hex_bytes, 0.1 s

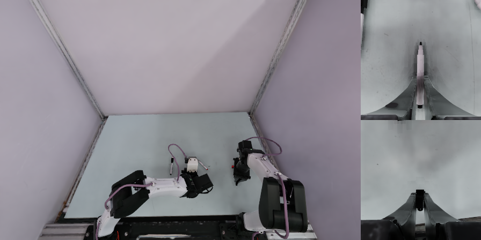R 274 819 314, 2 99 12, 96 1 -27, 11. L 10 844 339, -8 63 77, 99 11 2, 8. Camera 864, -3 74 68, 100 3 0

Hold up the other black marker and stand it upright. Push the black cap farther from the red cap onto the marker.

7E476780386975980AFFF7F87F67BE7FE7957C2FFF
